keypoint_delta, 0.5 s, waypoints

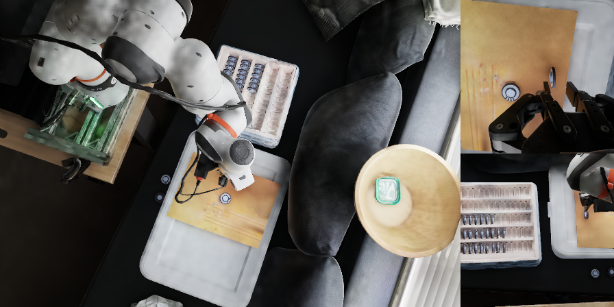R -21 1301 229, -15 99 4, 29 0 96, 32. Camera 1200, 0 98 22, 100 0 0

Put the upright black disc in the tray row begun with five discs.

R496531503493499498493499507
